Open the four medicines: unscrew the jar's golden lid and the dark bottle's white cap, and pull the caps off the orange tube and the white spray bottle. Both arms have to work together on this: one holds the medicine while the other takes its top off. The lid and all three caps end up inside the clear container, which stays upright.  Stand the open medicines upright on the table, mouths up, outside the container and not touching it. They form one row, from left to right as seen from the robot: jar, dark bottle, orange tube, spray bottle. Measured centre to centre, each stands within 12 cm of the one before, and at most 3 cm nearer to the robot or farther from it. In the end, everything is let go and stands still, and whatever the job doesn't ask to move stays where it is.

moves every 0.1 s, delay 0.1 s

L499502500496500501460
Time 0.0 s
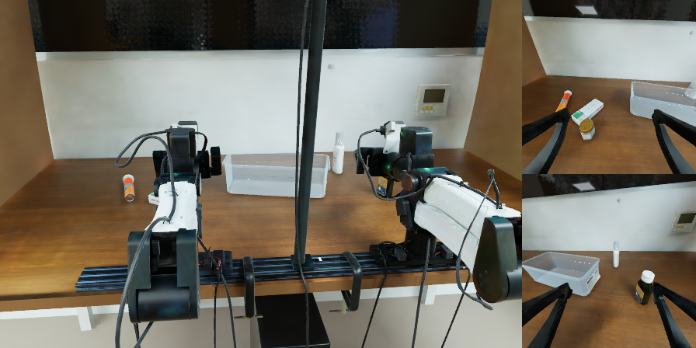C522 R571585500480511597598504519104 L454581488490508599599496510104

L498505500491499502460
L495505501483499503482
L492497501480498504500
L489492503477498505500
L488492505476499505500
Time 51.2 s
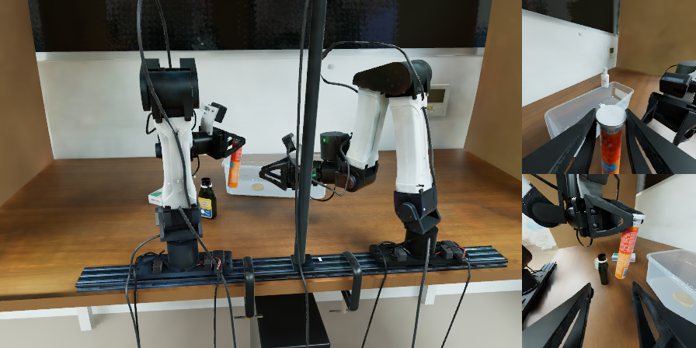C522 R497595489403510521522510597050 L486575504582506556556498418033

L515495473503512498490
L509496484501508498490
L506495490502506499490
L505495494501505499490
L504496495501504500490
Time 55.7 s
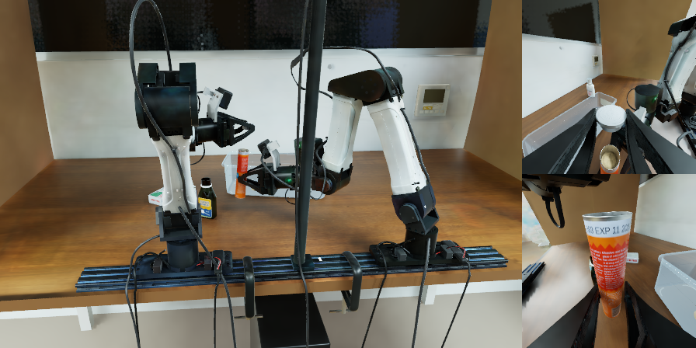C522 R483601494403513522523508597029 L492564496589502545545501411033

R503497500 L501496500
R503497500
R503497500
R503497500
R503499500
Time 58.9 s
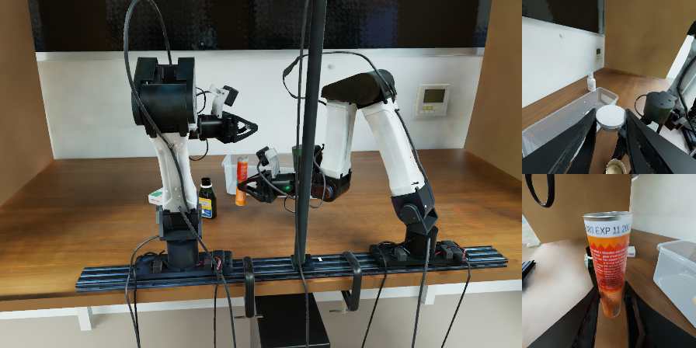C522 R483607493406517530532508594029 L494566502588512547548494412033

R502520503503508496490 L508502545511498524490
R501520502502505497490 L509505544511500526490
R501519501501503497490 L510510541509502528490
R500516500 L510512540509504529490
R498509500 L510515537508507531490
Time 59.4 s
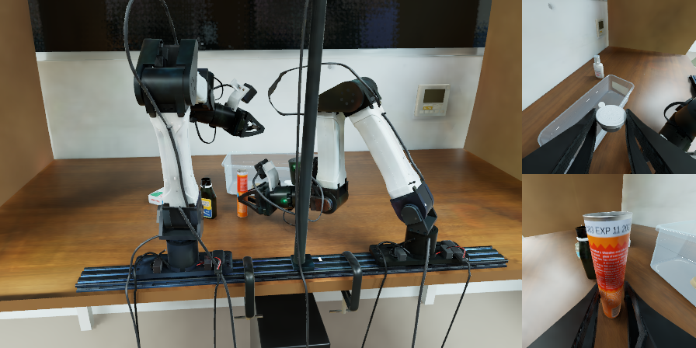C522 R484614493410520538540506592029 L498571516580539545547504412033

R498509500 L509518535507509532490
R498508500 L509520532507512533490
R498508500500500497490 L508522530506514534490
R498508500500500497520 L506523529505517535490
R498508500500500497520 L505525528504518536490
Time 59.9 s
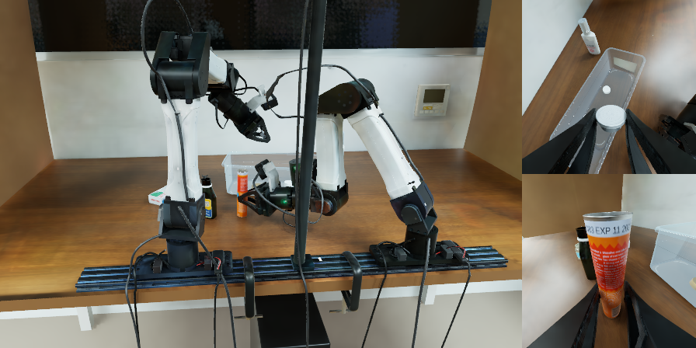C522 R483614493410519538540505592030 L503581524563571530530514406033

R499507499499500498517 L503525530505519537490
R497493501 L502526530504520537490
R508485496503499502500 L502531530503518532490
R519480491505499502500 L502537529502516528490
R530477488504500499514 L502547521498511520490
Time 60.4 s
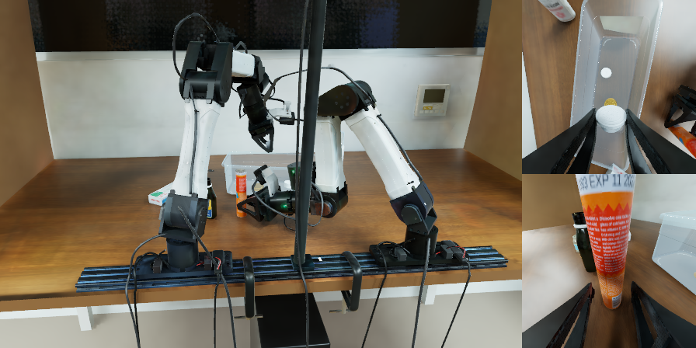C522 R485619492411524538540504592048 L506593532531594515500516401033

R534473490503501497514 L503554515495508513490
R531469495502504496507 L503556508492505509490
R530468500502507496500 L503555506491503507490
R527468506502509497500 L505542505493503504490
R527470511502510496500 L506530505495503502490
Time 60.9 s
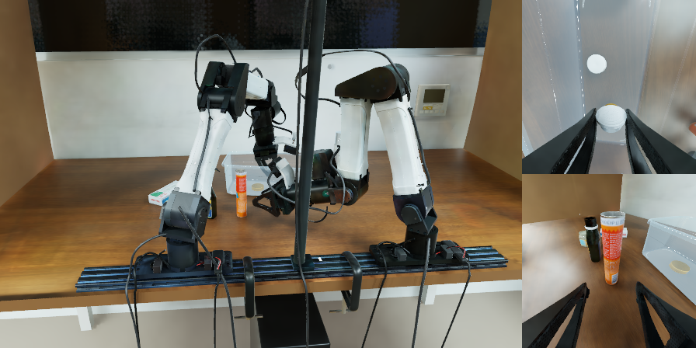C522 R496611487414532540542500591061 L506614535515599503491504400033

R529474516502512496500 L506515505
R531474518502513496500 L506506506
R533478521501514495500 L505504505501502499514
R534478523501515495500 L505504504501502500514
R534475528502516495500 L505505503500502500512
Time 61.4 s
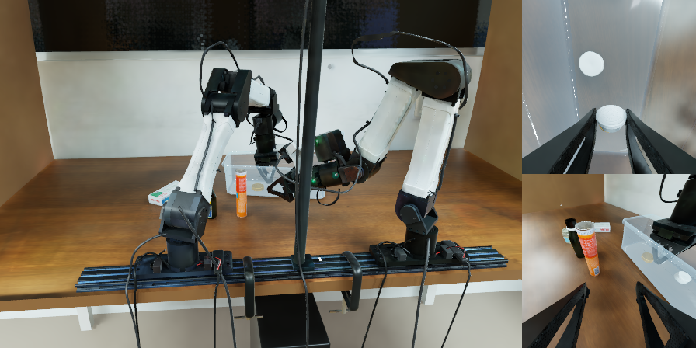C522 R507606492426543551555496584061 L506619535513599500491501400039

R533471532502516496500 L504505503
R534465538502518496500 L503493504503502498500
R535464539502518496500 L501481502505502497500
R539463542501520496500 L499459501509501496500
R543463544499521496500 L498438500513501494500
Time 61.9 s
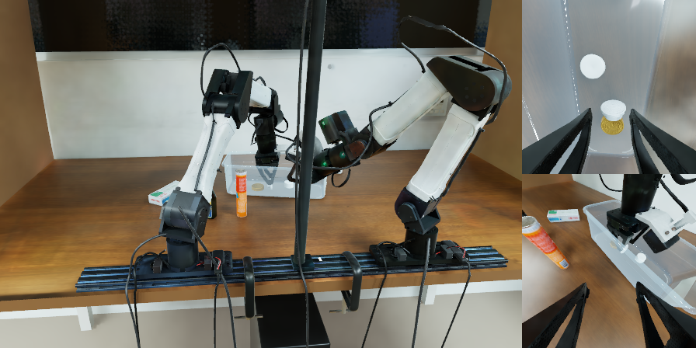C522 R523601503446557562571491570061 L507619535513599500490501401046

R548462548497524497500 L498426503515501492500
R551460551496525497500 L498428503515500492500
R553464557493528499500 L499448500511500494500
R555473561490530500500 L498464498507500495500
R552488564488531503500 L498478498504500496500
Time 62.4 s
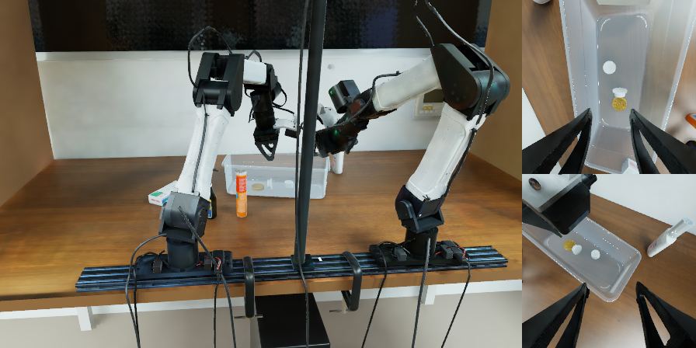C522 R543591523475570567589489544061 L507598537519597515489517402046

R549497565487532505500 L498483497503500497500
R539510561488529506500 L498485497502500497500
R532519557490527507500 L498485497502500497500
R522522545493522507500 L498485497502500497500
R516522535494518506500 L498485497502500497500
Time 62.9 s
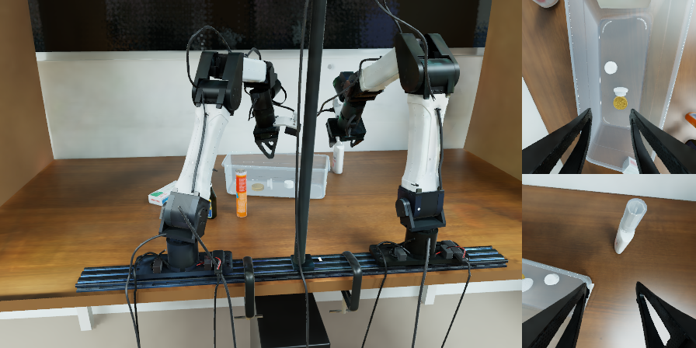C522 R560596548498583556599495511061 L507597537519597516489518402046

R510514523497513505500 L498487498502500497500
R508506517499510504500 L498492499
R507499511501507503500 L498498499
R507495508501506503500 L499502500
R506495505501505502500
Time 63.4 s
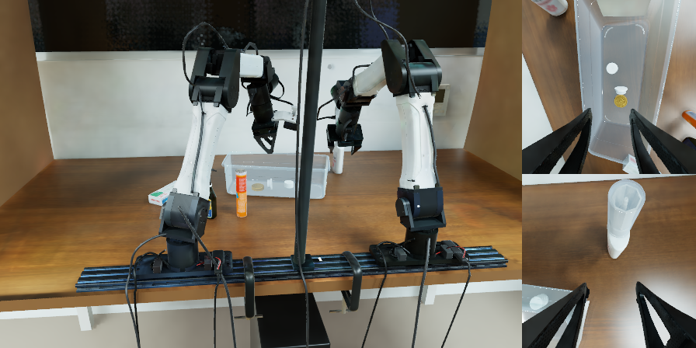C522 R561603554501586551600498500061 L507593536522596518489521403046

R506495505501504502500
R506496504501504502500
R506496504501504502500
R505497503501503501500
R503498502
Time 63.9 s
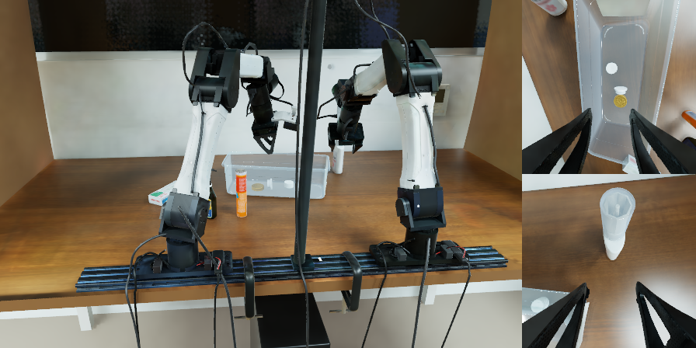C522 R563603555502585552600500497061 L507593536522596518489520403046

hold
hold
R500502512503499500500
R500505524506497500500
R501509532507496500500
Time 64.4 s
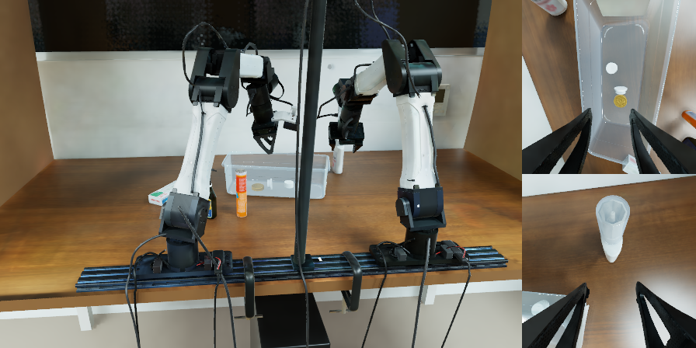C522 R563602558502584554600501496061 L507593536522596518489520403046

R502513531506495499500
R500513531506494499500
R498512531506493499500
R498510524504494499500
R498509517503494499500
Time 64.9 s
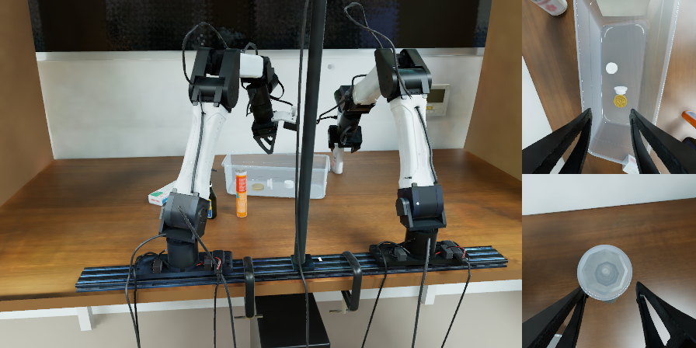C522 R565608572502578562600500497061 L507593536522596518489520403046

R497505509502495500500
R496501505501496500500
R495499502501496500500
R495499502501496500500
R496500501500497500500
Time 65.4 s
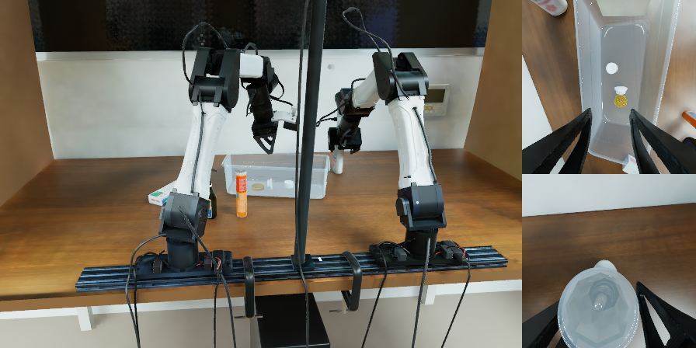C522 R565609575501577563600500499061 L507593536522596518489521403046

R496500501500497500500
R496500501
R497501500
R498501500
hold
